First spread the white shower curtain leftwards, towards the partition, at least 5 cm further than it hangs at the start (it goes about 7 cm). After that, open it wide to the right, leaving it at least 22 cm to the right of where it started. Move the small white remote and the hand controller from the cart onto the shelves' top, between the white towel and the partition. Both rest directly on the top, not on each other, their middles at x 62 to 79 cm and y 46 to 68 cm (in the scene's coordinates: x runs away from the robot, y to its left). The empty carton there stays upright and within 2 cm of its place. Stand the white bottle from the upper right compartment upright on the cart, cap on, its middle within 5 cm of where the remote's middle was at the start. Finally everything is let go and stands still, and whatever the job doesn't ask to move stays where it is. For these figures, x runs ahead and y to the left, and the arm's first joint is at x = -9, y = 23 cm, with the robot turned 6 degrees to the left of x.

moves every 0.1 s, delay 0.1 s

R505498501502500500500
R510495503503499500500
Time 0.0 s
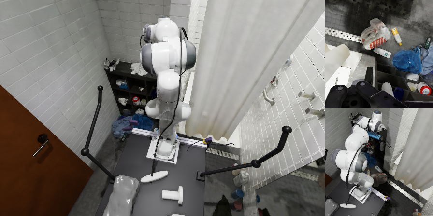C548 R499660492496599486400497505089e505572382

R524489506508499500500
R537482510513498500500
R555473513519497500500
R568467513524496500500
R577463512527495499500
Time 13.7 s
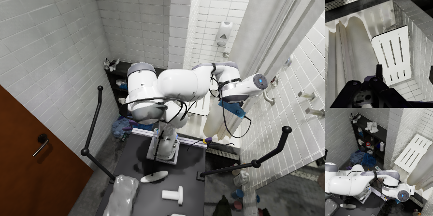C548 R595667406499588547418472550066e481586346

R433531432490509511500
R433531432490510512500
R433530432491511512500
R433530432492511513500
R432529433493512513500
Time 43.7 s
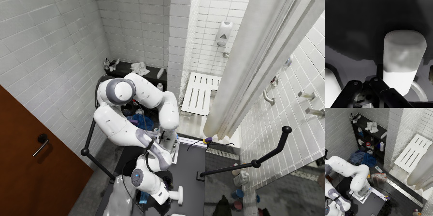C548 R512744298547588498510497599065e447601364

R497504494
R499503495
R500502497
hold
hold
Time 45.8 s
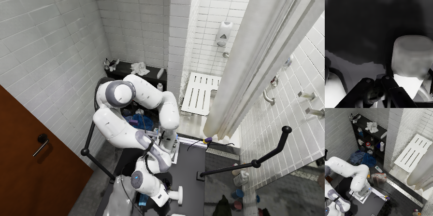C548 R511745296546589497510497599043e447602363

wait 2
R501499502
R501493501
R501487501
R500475501
R499465501
R500465504
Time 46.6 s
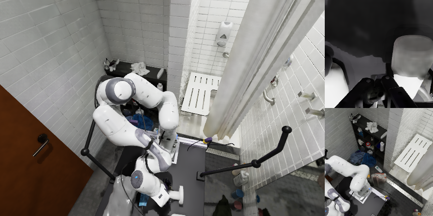C548 R512740295547588497509498600043e447601366

R500469507502500501490
R511477519504492502490
R522483528506484503490
R538485544509473503490
R549486556510464504490
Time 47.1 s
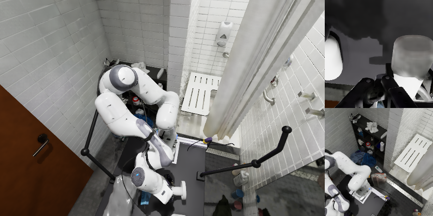C548 R516730300546589504499496600043e449596376

R555485567511457503490
R559485573511454503490e509497472
R559484575510454503490
R559483574509454502490
R551483568507459501490
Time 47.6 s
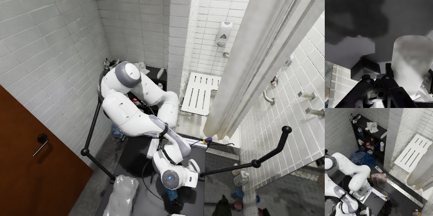C548 R535725325528589537448482584043e453594370

R544483563506464501490
R535484552505472501490
R529485545505477500490
R521488533504484500490e504507478
R517490525504489499490e500508482
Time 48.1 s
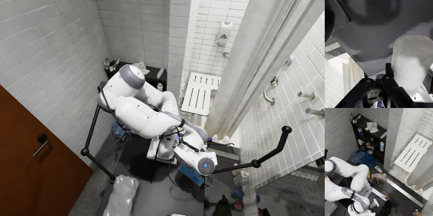C548 R548720346506588547420476554043e458593359

R513492516504494499490
R510493510504498498490
R508494506503500498490
R507494505503500499490
R507495505503500499490
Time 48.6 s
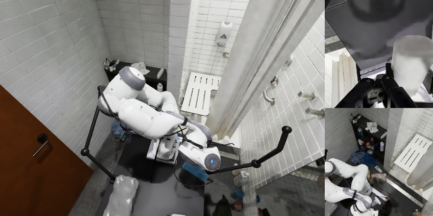C548 R550719350502587549416475548043e459594356

R507495505503500499490
R507495504
R506496503
R504498500
R502499498
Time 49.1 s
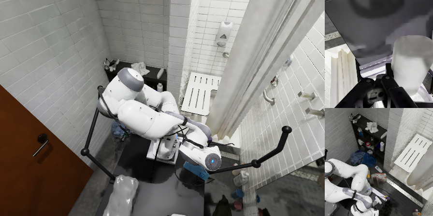C548 R552718351503586550415475547043e458595355

R500500498
R499501498
hold
hold
hold
